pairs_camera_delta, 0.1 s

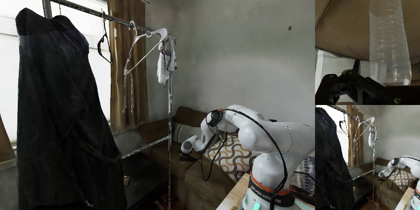R 274 498 1322, 8 50 86, -99 -1 11, 89. Camera 867, -1 -98 -18

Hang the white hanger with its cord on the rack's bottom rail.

position x=-4 y=-23 z=-38 rotation rx=-0.1 ry=-0.1 rz=-0.2 grip=-1
